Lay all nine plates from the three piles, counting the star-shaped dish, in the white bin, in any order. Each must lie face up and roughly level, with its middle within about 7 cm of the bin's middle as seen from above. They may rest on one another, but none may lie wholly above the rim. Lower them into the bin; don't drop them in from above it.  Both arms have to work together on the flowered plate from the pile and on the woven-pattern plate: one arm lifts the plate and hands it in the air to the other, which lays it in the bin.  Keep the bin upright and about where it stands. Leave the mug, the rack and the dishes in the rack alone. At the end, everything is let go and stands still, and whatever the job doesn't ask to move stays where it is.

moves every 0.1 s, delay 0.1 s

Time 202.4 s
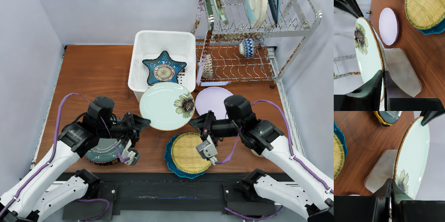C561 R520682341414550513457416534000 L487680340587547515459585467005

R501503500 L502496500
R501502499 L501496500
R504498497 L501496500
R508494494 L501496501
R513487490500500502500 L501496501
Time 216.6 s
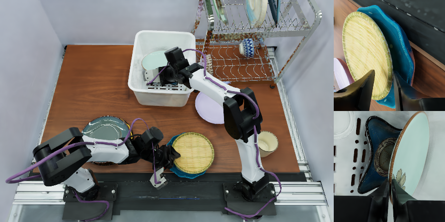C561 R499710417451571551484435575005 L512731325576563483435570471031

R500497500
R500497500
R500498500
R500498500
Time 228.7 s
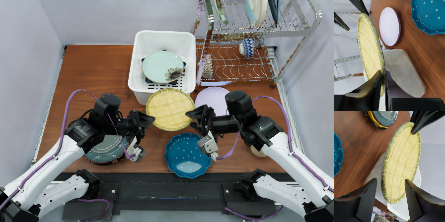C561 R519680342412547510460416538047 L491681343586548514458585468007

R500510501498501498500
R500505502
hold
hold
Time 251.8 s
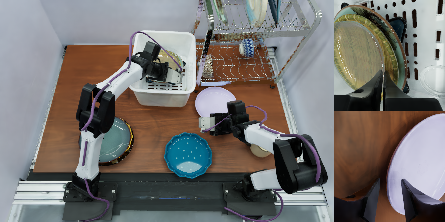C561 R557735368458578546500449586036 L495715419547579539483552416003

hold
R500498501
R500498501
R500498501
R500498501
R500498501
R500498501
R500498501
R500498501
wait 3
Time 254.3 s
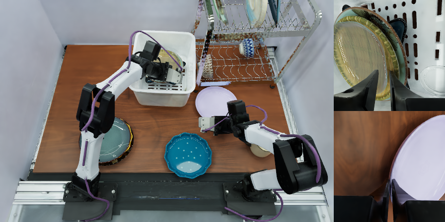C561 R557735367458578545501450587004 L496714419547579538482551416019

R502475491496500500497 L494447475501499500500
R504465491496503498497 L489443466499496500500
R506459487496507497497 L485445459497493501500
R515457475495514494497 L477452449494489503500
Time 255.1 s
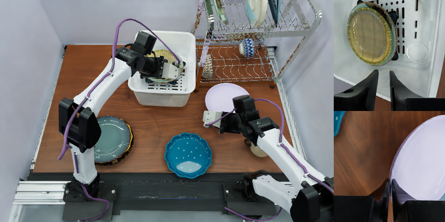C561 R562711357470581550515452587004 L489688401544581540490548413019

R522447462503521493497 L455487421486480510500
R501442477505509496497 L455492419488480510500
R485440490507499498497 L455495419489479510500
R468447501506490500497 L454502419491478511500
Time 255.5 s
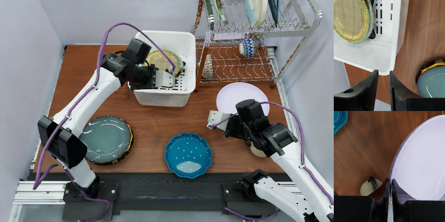C561 R563692347478579558525447581004 L479680380533586538501540408019

R458454508506484500497 L454505421493478511500
R449459512505481501497 L452511424496477511500
R443460514506478502497 L451515427498476511500
R437461519506477502497 L453524432500474512500
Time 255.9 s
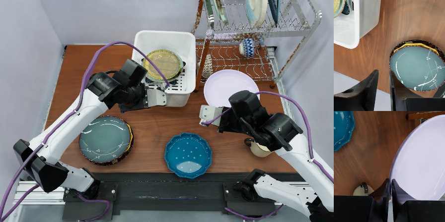C561 R550677348466575557514444582004 L470679357523590538513536408019

R434461522506477502497 L456530437502472512500
R432465531505480501497 L465540446505471512500
R430469536505481501497 L472544454507469512500
R433478544503484500497 L483546464512469511500
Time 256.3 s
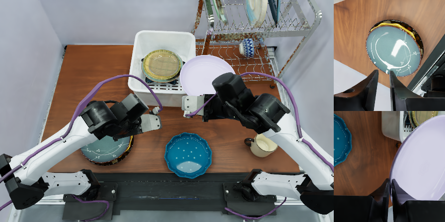C561 R532666354454573551500443582004 L462688337508591541525538411019

R436486549503486499497 L491545471516470509500
R442497555501488499497 L497544477521473506500
R449506560501491498497 L501544481526475503500
R459517563499493498497 L500541488529480498500
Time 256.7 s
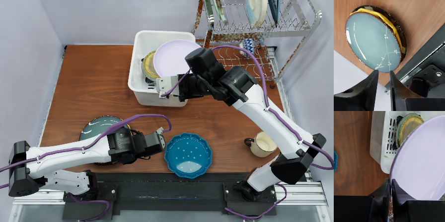C561 R512662369448573545490443582004 L463702325491587549537548420019

R467523567499495497497 L498539494530483494500
R476529565498496497497 L492534504527487492500
R481533563498497497497 L488529511524491492500
R488534555498497498497 L488519515518494494500
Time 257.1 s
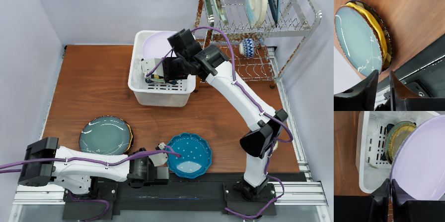C561 R502670389450576541488447584004 L465715319486576563547561436019

R493533548499498498497 L489511515514497496500
R497530540499498499497 L492502513511498498500
R498525535500498499497 L491499511510499500500
R498519528 L490497510509499502500
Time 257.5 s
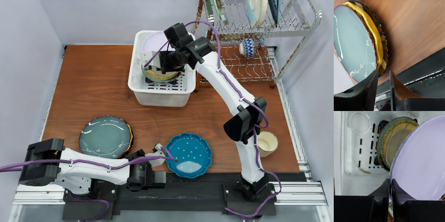C561 R501681403452579538488451586004 L464720321489573568553562442019

R499516523501498500497 L488497509508500503500
R499511515 L487497509508499503500
R497505511502497500497 L487497509508500504500
R496502508502497500497 L488496508507500503500
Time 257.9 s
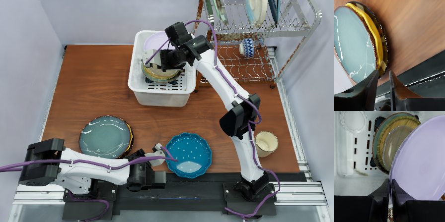C561 R502685408453580537488453587004 L464720321489571569553563444019

R496501507502497500497 L492496507505500503500
R496503507502497500497 L495496504504500502500
R497505506 L496497502
R498506505 L497498500
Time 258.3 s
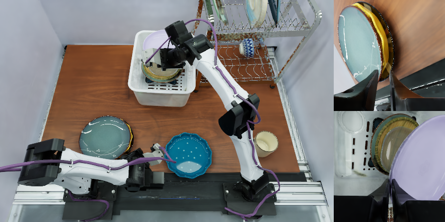C561 R502684409452579537487452587004 L462720323488567573553567447019

R498504505 L497500500
R499501504
R499500504
R499500503
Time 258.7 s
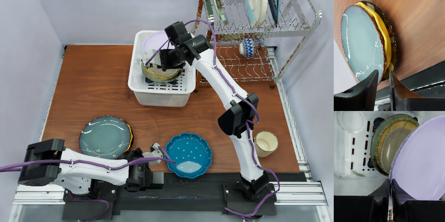C561 R501686410452580537485452586004 L461719324487566574552568448019

hold
hold
hold
R500502499
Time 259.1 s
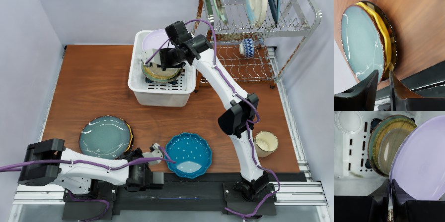C561 R501685411451579538486450585004 L461719324487566574552568448019

R500502498
R500502498
R501502498
R500502498
R500502499
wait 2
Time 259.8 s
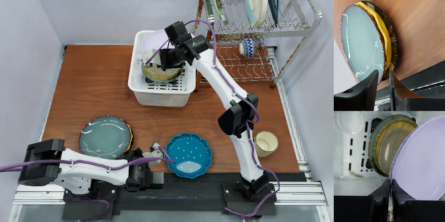C561 R501686410451579537485451586004 L461719324487566574552568448019

R500504501 L501501500498500499508
R499510503 L501501500498499498508
R498521506500498500497 L501502503498498498506
R498527509501498500497 L503502505498496498500
R498528511503497501497 L503502507501495501500
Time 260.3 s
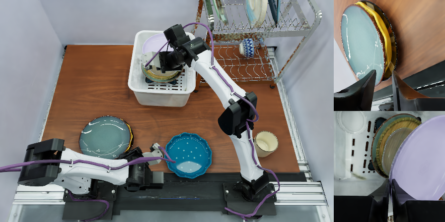C561 R501692410453581535484453587004 L461719324486567573551568448027

R497524513506496502497 L504503506505495504500
R497516512507496503497 L505504507506496505500
R496508511509497504497 L505502509508496504500
R495499510509497505497 L504498512508497499500
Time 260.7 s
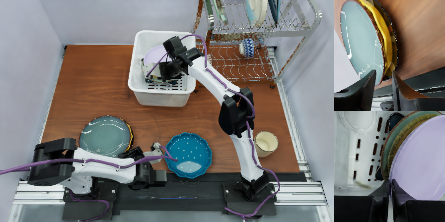C561 R501708412454583532481456588004 L459722325477565572547572450027

R498500504506498504497 L503498513507498497500
R500499501504499503497 L501500514506498496500
R502501499 L498502514505499496500
R503498497 L496502513506500499500
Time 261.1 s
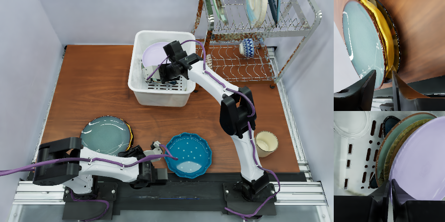C561 R499711415451579536480450584004 L458723327475563574548574453027

R504497496 L497501513508501500500
R505496494 L499500513510502503500
R505496493 L498501513511501506500
R505496493 L498501512511501506500
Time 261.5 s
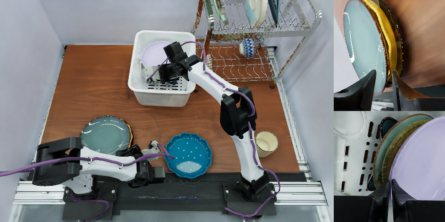C561 R499712415450578537481448583004 L456725329474560576547576455027

R505496493 L498500511511500506500
R505496493 L499496509509500503500
R505496494 L499494508508500502500
R504496495 L499493507507501501500
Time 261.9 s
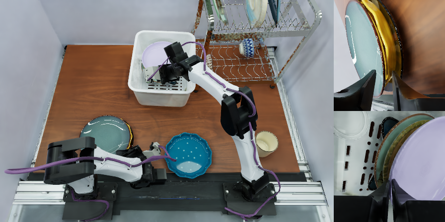C561 R499712415450578537481448583004 L456727330471556578543580459027

R503497496 L500493507507501501500
R502498498 L500493507506501501500
R501498499 L500493506506501501500
L499493506505501502500
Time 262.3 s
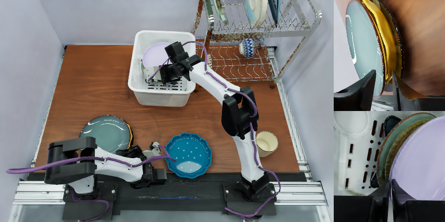C561 R500711414450579536480449584004 L456727330471555579544581460027

L499494505505501502500
L499494505504502502500
L498494503502502503500
L498495502501501503500
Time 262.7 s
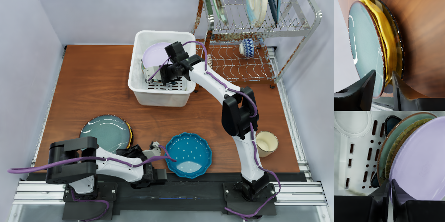C561 R500711414450579536480449584004 L456726331471552580544582463028

L497496501
L497497500
L497497500
L497498500
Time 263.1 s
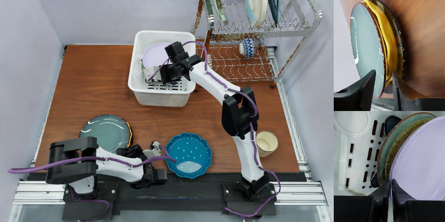C561 R500711414450579536480449584004 L456726332472551581544582464028

R500499501500501500531 L501496497
R500499501500500500531 L504494494
R500497500500500500526 L509490488498502501500
R499493501 L514488482497503501500
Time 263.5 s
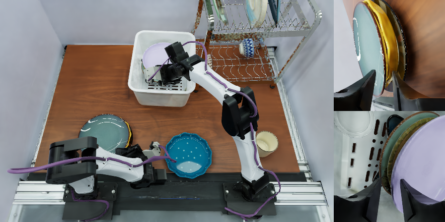C561 R501712413451580535481451585033 L456724332471550582541584464028

R499484499 L506490476494505502500
R499476496503500501500 L499497471490505502500
R500464492504500501500 L489505470487505501500
R499455489504499501500 L483511469485503500500
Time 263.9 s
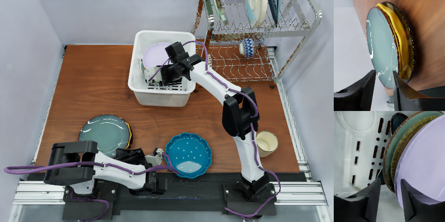C561 R502710411452581533481453586034 L457717328476545586526588461028

R501450481504500501500 L480516471484501499500
R502449474503501500500 L481519472484499500500
R505455458502502498500 L486520476485496498500
R507461446501502497500 L490521479486494497500
